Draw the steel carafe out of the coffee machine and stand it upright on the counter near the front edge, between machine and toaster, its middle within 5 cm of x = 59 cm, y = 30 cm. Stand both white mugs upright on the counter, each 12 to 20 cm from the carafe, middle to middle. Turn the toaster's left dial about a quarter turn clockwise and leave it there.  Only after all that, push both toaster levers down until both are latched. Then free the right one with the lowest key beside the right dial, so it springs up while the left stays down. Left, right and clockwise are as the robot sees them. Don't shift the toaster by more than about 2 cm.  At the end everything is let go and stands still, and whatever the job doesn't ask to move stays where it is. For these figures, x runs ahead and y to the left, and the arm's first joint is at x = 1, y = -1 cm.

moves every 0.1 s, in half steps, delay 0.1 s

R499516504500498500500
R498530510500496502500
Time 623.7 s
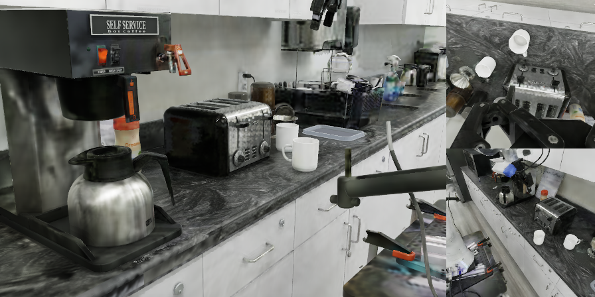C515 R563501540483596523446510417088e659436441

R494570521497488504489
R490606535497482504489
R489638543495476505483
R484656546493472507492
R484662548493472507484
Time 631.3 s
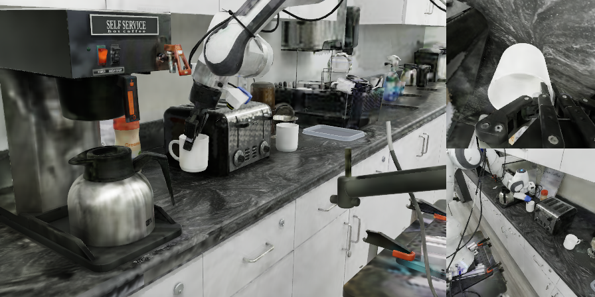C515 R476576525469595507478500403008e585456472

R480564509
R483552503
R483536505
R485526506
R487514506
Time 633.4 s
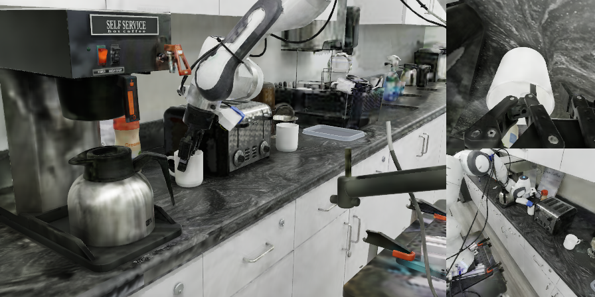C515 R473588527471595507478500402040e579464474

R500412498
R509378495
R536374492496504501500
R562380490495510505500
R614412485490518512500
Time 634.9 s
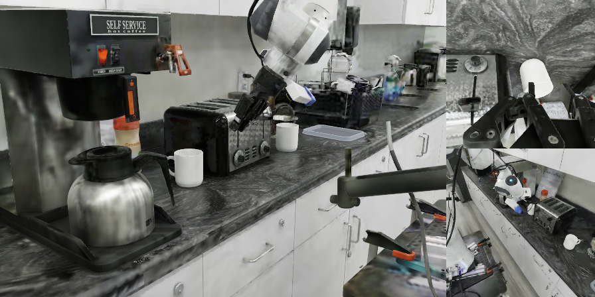C515 R511561525443582508455477414040e613438468

R574500508516508501500
R555504509523506494500
R539508509524504490500
R529510509524502490500
R518512515522502490500
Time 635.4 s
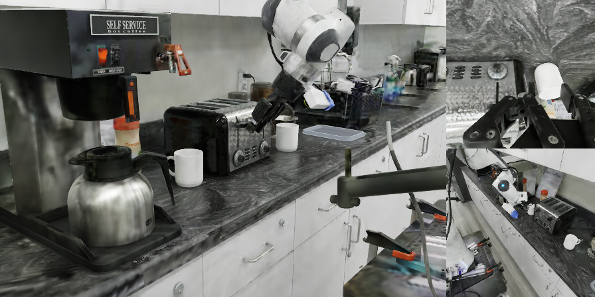C515 R520563527444581520451487414040e614437467

R509516522520502489500
R503518529520502489500
R501520533520504489500
R500520535520504489500
R500518535520502487500
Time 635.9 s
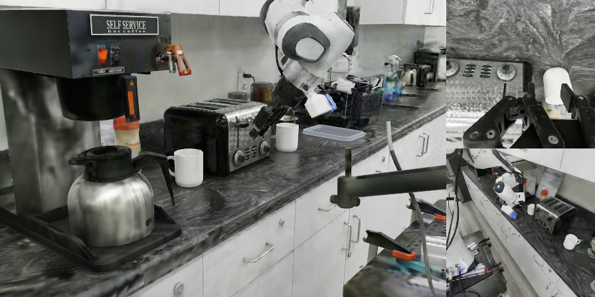C515 R521567529448580529449499414040e608440467

R500518535520502487500
R500520535523504486500
R502522535523504486500
R501528541529504485500
R500534547533504483500e399572388
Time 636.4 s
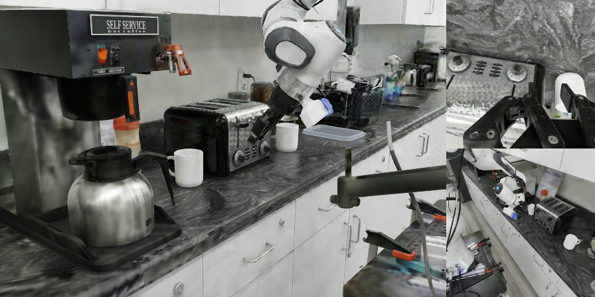C515 R521571533454580539448511415040e598445460

R498544559542506479500e376610355
R495554566548508478500
R492560572553510476500
R491560578555510477500
R492546572546510481500
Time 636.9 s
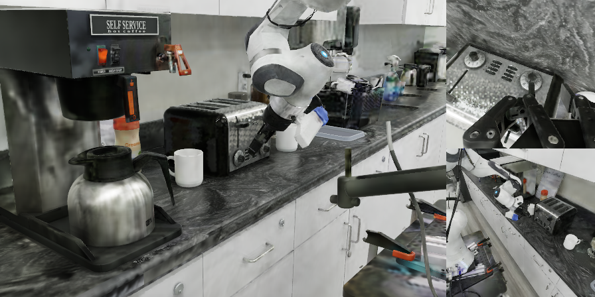C515 R521581541466573559451540423040e580464439

R493530564537508488500e436668408
R498506550525508494500e465612441
R498488536516508499500
R498476522510506502500
R499470518504506503500
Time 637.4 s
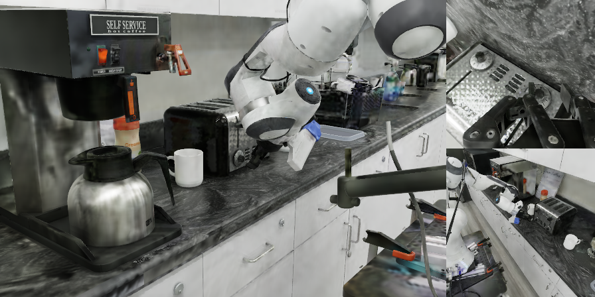C515 R520589547472565571453555431040e570486426

R502466514501506504500
R502468512501506504500
R503476507499506504500
R502488498
R501496492
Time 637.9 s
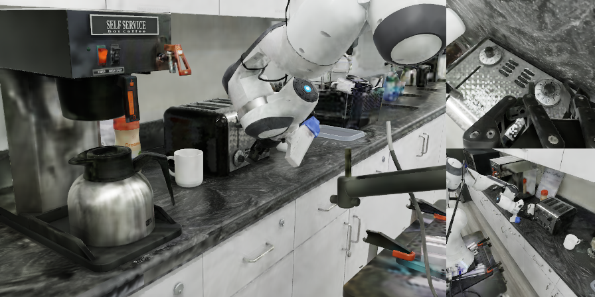C515 R520585550473563573451556433040e569487425

R501500492
R501502492
R503504494
R505506495
R505508497
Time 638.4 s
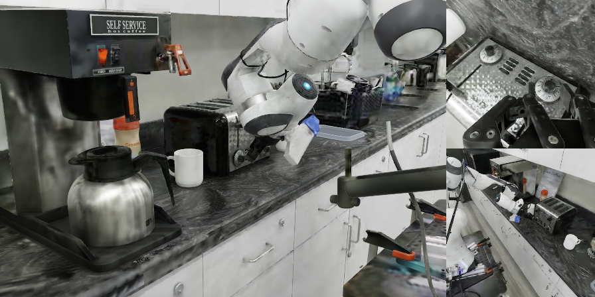C515 R520584549473563572450555433040e570486426

R507508497
R505506497
R502504498
hold
hold
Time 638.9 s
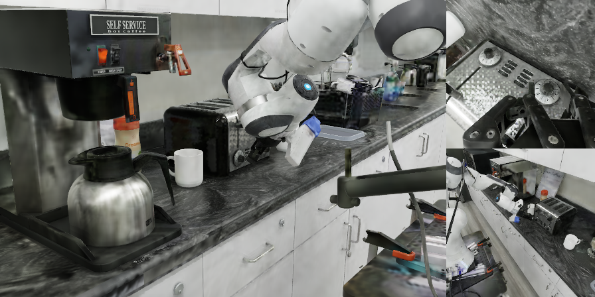C515 R521585549473564572450555433040e569486426

hold
R492506509
R485514516
R475526528
R463536540
R462536544e471556528
R466532545e472562520
R474528534
R480526521
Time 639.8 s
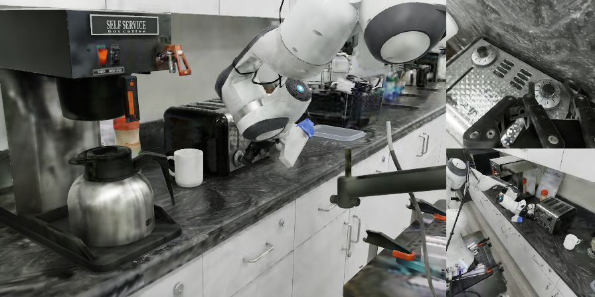C515 R517588553473566571451554432040e567488430

R485522516504500501495
R487516514504500501495
R489512514504500501490
R492510513504500501493
R494508513502500500467e495528491
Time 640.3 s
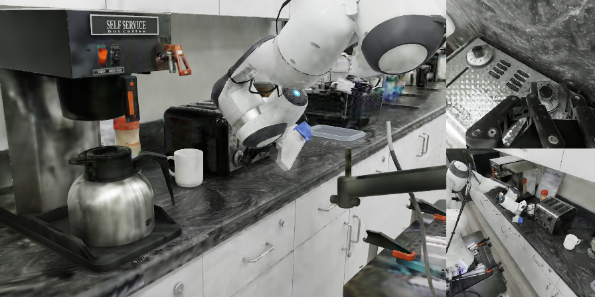C515 R515591554473565571450554432028e566492430

R496504510502500500472
R499502504500500500475
R500500500500500502481
R500500500500500502481
R500500500500500502481
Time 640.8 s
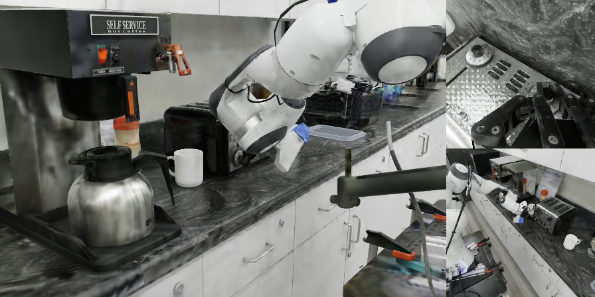C515 R515591555474564572450555433020e566494429

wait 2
R500500500493500507490
R500502498488500510490
R500502498477498518490
R498502498465498527490
R499502496456498531490
R499502496452498534490
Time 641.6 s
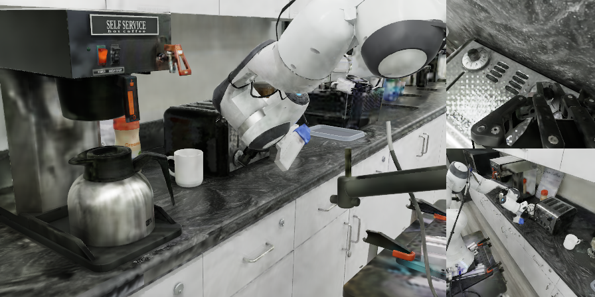C515 R515591555470567568447547430020e566491430

R499502496449498536490e525390581
R499502496449498536490e528394588
R499502496452498534490
R497502495454498535490
R497500495454498535490
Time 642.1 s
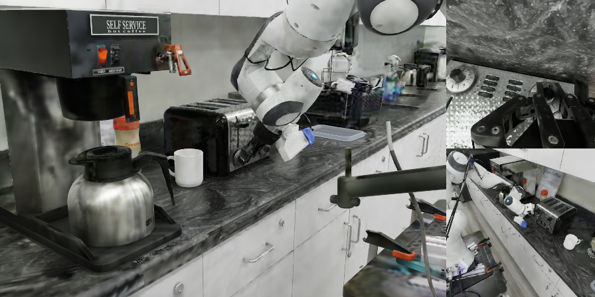C515 R514591554454576547440513421020e570476442

R497500493454498535490
R497500493456498533490
R497500493456498533490
R497500493456498531490
R497500493456498531490
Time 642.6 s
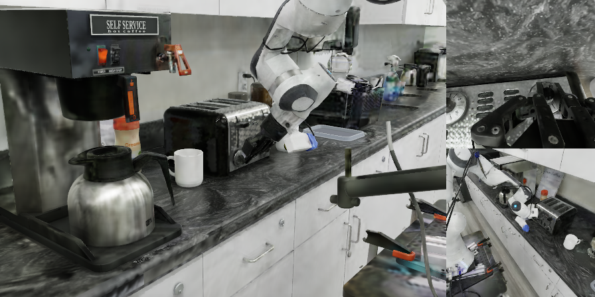C515 R514591554439575525441479422020e574466456

R497498493457498529490
R497498493457498527490
R497498493457498527490
R497498493459498528490
R497498493459498526490
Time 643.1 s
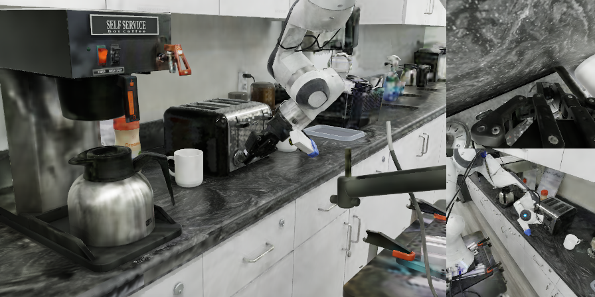C515 R514591553428569506448451430020e577464468

R497498493459498526490
R497498493457496525490
R497496493457496525490
R497498493464496522490e511520567
R497498493470498519490e511518557
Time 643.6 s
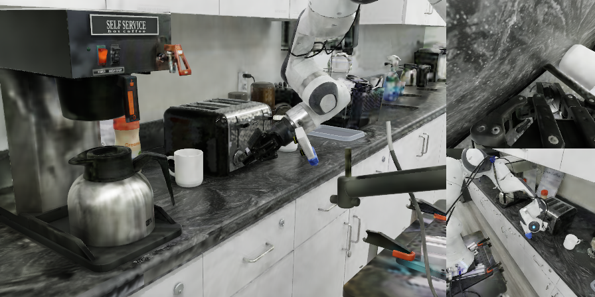C515 R514591553417554487460425447020e578467480

R497498493482498513490
R497498493489498506490
R497498493
R497500493
R497500493
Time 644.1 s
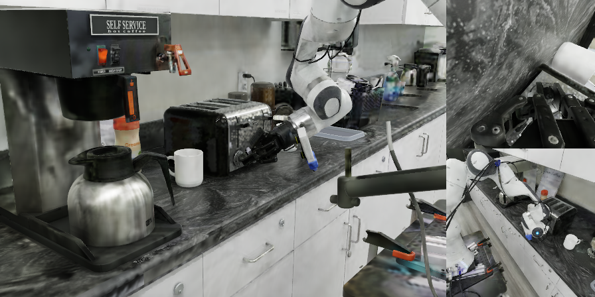C515 R513591553414548482464419453020e579469486

R497500493
R497500493
R499500494
R499500494
R499500494
R499500494
R499500494
R499500494
R499500494
R499500494
R499500496
R499500496
R499500496
R499500496500500500521
R499500496500500500521
R499500496500500500521
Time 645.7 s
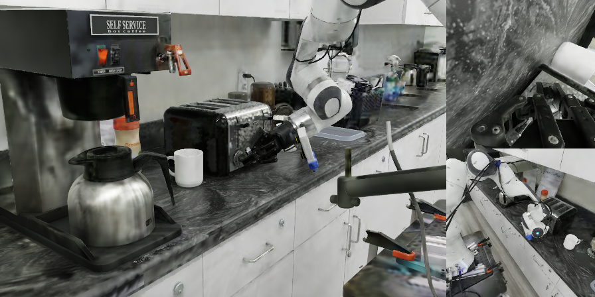C515 R513591552414548481465419454028e579469486

R501498504502502500512
R506494511
R508494513
R520484503
R532474493
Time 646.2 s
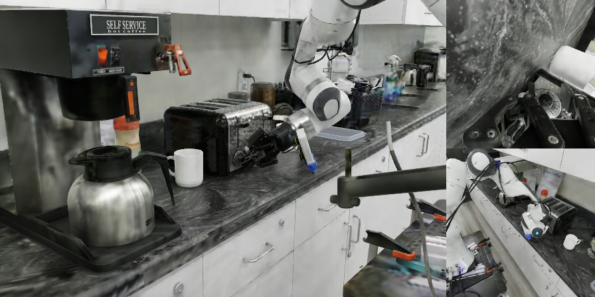C515 R513591551414548480465419454040e580468486

R556452467
R575432440
R563422415509488508500
R541422399514478513500
R498430378525458522500
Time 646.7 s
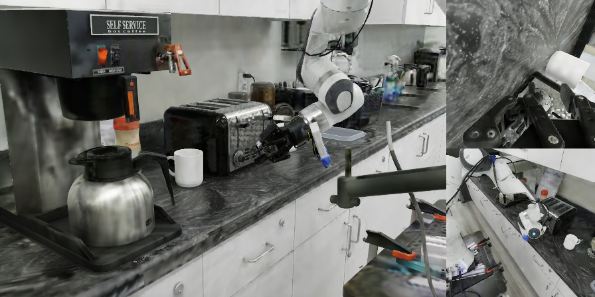C515 R522584544415548479466419452040e584461483

R466442364532442528500
R443450355537430533500e516476478
R434458351541426533500e507486481
R425460354543422536500
R422460359545422536500
